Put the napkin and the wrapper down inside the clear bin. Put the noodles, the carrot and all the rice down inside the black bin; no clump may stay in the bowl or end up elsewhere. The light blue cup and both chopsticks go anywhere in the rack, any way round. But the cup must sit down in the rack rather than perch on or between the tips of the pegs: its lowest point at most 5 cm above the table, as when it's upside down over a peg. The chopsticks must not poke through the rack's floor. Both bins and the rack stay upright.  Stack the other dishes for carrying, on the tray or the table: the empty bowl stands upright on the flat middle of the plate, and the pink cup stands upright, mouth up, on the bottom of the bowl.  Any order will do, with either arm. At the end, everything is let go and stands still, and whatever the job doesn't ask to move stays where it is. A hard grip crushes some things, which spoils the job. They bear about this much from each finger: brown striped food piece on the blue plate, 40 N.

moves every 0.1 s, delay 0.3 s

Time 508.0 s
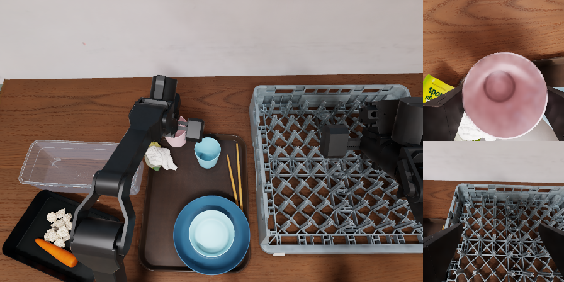C562 R573635332500565576600499501086 L470682359508591542598500483069

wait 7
L501485498
L501471495
L507467477500503500490
L514470460500505500490
L520485444500508500490
L522498436500510500490
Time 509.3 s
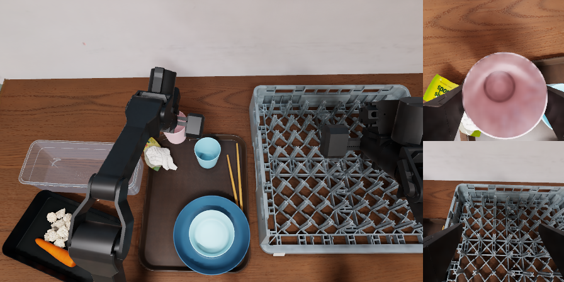C562 R573635332500565576600499501086 L471674356508590542598500481069

L523505433499512500490
L523504433499513500490
L524501434500514500490
L524502433500516501490
L524502433500519501490
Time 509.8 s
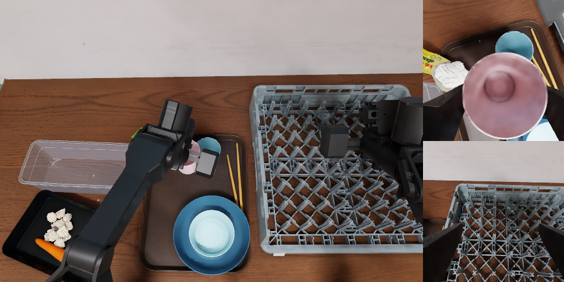C562 R573635332500565576600499501086 L483670325516591539593500464069

L523504433500520500490
L519520447500517500490
L514536461499513500490
L506548482499507500490
L503552495
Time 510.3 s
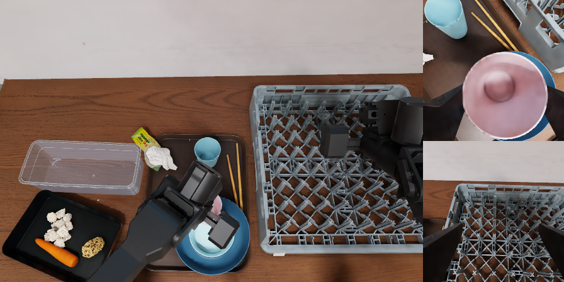C562 R573635332500565576600499501086 L496674291528591532575500434069

L500541501
L500528500
L500513501500500500518
L500505500500500501518
L499503499500500501515
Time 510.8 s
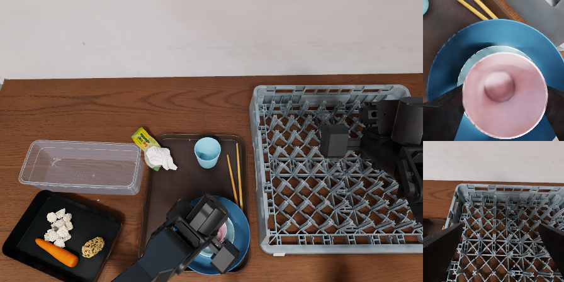C562 R573635332500565576600499501086 L497693288529591530573499432069

hold
hold
hold
hold
L497487497
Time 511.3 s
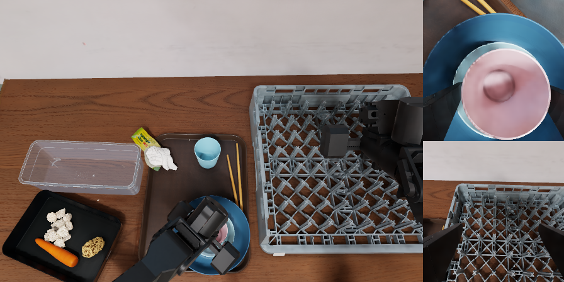C562 R573635332500565576600499501086 L497694288529591530573500431085

L494473494
L494464494
L494464495
L496476513503495497500
L497490530505490495500
L496496550508486493500
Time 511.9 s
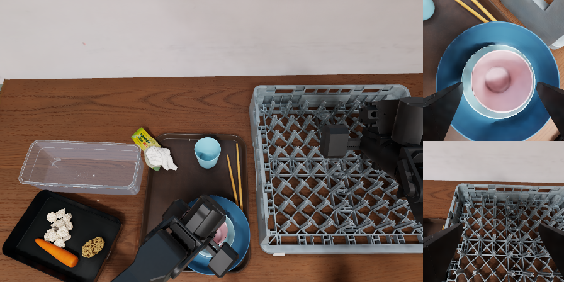C562 R573635332500565576600498501086 L495682286529591531573500432085

L496494562511485492500
L495493569513485492500
L496493570513487492500
L496494568513489493500
L496495565513490493500
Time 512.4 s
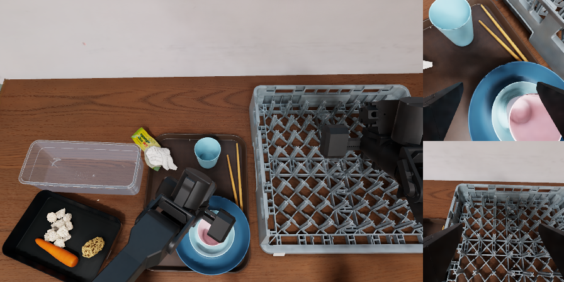C562 R573635332500565576600498501086 L493678311530581550586500449085

L500504547509494495500
L502514532505497498500
L503512514
L501504505
hold
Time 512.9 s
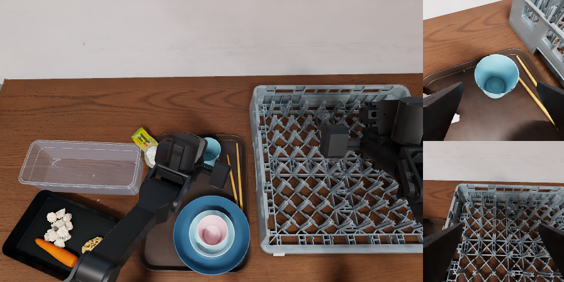C562 R573635332500565576600498501086 L491681339528568567592500462085

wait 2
L502508504
L505516508
L507522513
L507526515
L506522513
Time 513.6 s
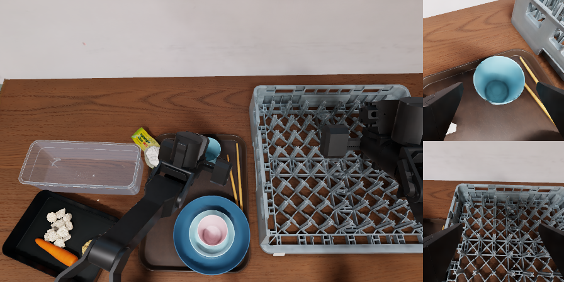C562 R573635332500565576600499501086 L492684341528568568592500462085

L505516510
L503509506500501499467
L501504502500501499466
L500500501500500500481
L500500500500500500484
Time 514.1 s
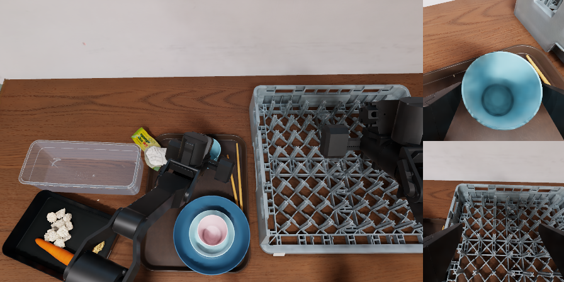C562 R573635332500565576600499501086 L494694346528568568592500462072

L500488499500500500484
L500476499500500500484
L500469500
L500469500
L500482499
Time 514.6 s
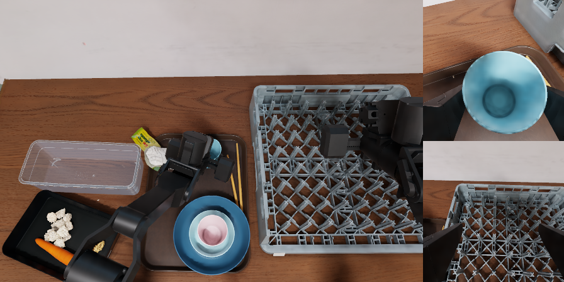C562 R573635332500565576600499501086 L495690346529568567592499461069

L500493500
hold
hold
hold
hold
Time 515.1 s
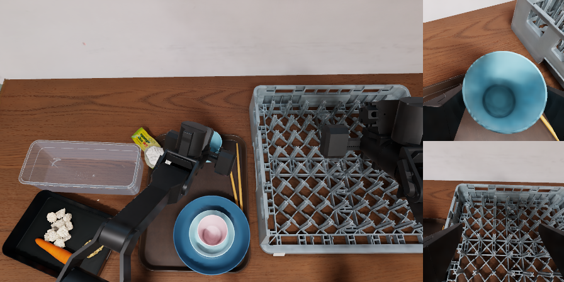C562 R573635332500565576600499501086 L495682346529568567592499461069

R489504495504502509500 L501495494500496491490
R479509490508504518500 L503489489501492482490
R465516483511504532500 L507483480500489469490
R456519479513503541500 L508478475499487460490
R450520476511500546500 L509475471497489454490
R450520475508497547500 L509474471496491453490
R451520475503493547500 L509473471493495453490
R450521475500489547500 L509472470492498453490
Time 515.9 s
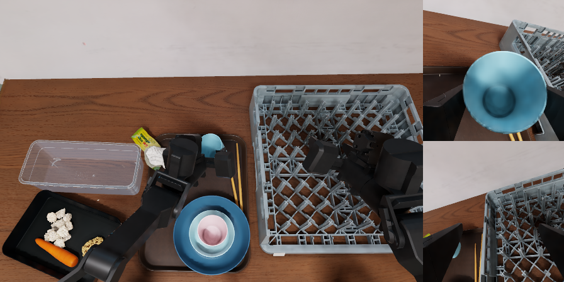C562 R555642323474544586586552499086 L498673337545548575585451481069

R453519476496486545500 L509473469490502454490
R454518475494483543500 L509474470489505455490
R464514480493485534500 L508478476491506465490
R472512484494487525500 L505484481492506475490
R487506493497494512500 L503492490496504488490
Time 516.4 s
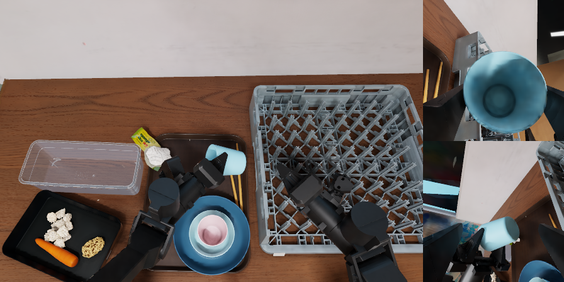C562 R531652310437510577522597505086 L503659323566511574523403495069

R496502497499498503500 L501497496499501496490
L500499499
hold
hold
hold
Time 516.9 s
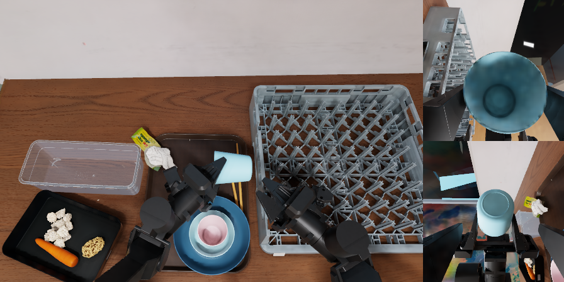C562 R524655306428501569501600500086 L504654318570500571500400500069

hold
R492498507
R486495515
R479494522
R476496525
R479498521
R484499516
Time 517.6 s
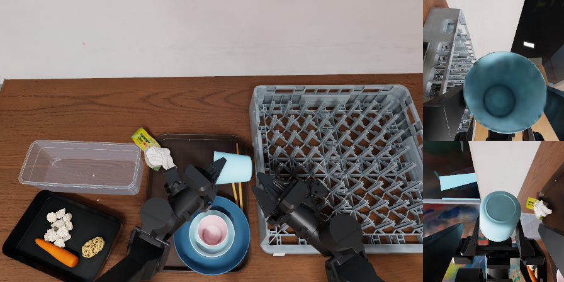C562 R519654311428500569501600500086 L504655318570500571500400500069

R491501508500500501460
R496501503500500501460
R499501501500500500473
R500499501500500500485
R500500500500500500485
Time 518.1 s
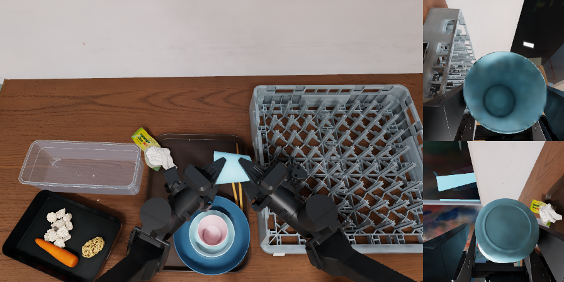C562 R512653318428500569500600500061 L504654318570500571500400499069

R500500500500500500485
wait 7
L500499500500500499518
L500499500500500499518
L500499500500500500514
hold
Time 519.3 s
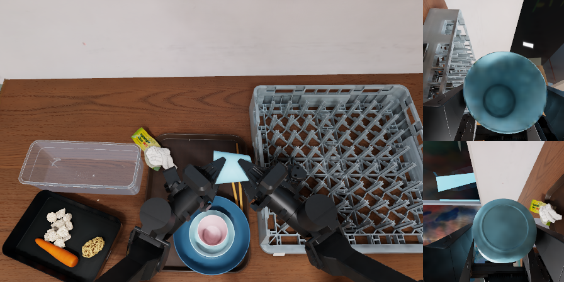C562 R512654318428500569501600500060 L504654318570500571500400500071

R515501499500501499490 L490500493500498500500
R531502498500502497490 L479501486500497500500
R547505498502507485490 L467501480501493504500
R556509499504512474490 L462501477502491507500
R555513500504514462490 L467500484505490518500
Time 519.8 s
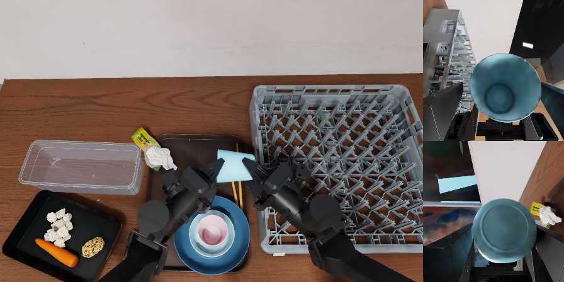C562 R518653318429501571501600501060 L500654315568500573500400500085

R550513500502513456490 L472498494507490528500
R547512500499509453490 L475496498509491537500
R549512501496506452490 L474496499508493540500
R548512500492501453490 L474496499506496542500
R547512499489498453490 L474495500505497542500
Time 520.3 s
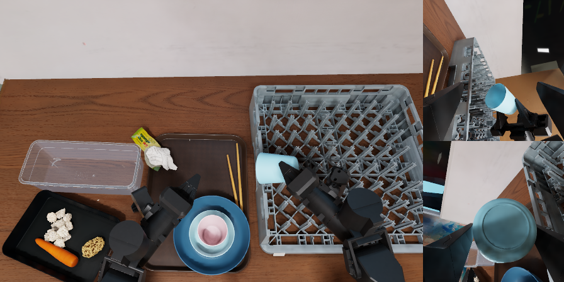C562 R544658319456534583561579500060 L485653309554515582536407494085

R545511499487495457490 L474495500504500542500
R541511499485492461490 L474496500502502543500
R530513499488494473490 L475496499499504541500
R519515500491495483490 L477497499498506539500
R508511500495498494490 L482497499498506530500
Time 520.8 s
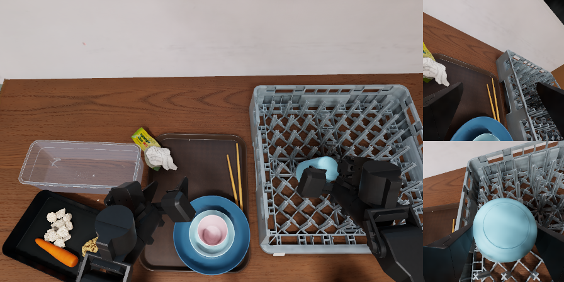C562 R567663319491568573599514499060 L472651308533542585589455487085

R502504500 L486498499498505523500
L493499499498503512500
L497499500499501504500
hold
hold
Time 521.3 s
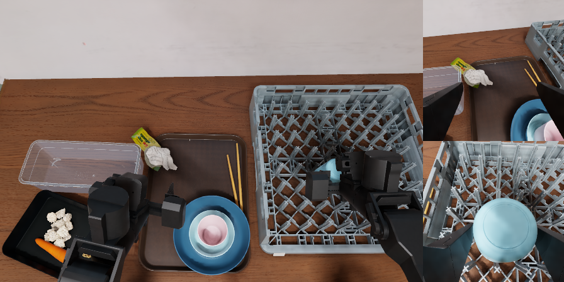C562 R572667319498574567600500503060 L464650308517558580598501479085

hold
R500513500
R500526501
R500539501
R499544501
R500538501
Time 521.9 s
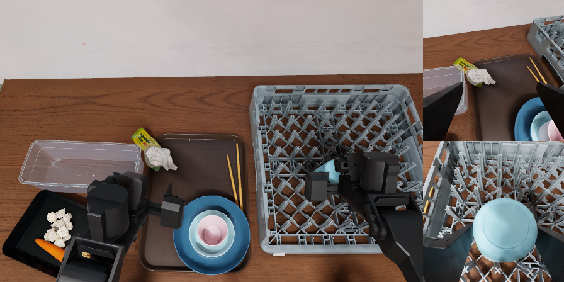C562 R572672319498574567600500503060 L464650308517558580598500479085

R500530501
R500516501500500500514
R500506500500500499509
R500500500500500500506
R499500500500500500495
